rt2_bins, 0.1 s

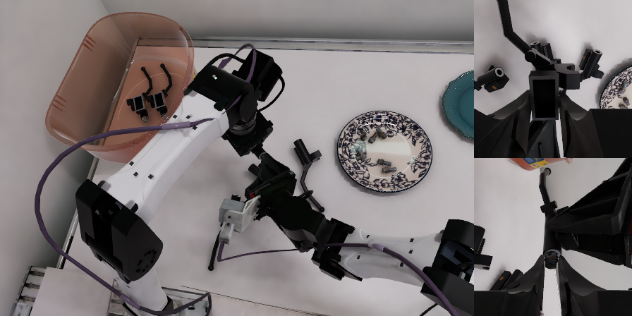R 306 86 174, 76 63 -16, 33 -17 93, 13. L 350 113 185, 32 16 -93, 63 -77 9, 28. Camera 2 3 876, 40 18 -90, 7 -98 -16

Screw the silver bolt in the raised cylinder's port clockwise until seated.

0 128 128 128 158 153 124 255 128 129 128 128 128 128 255
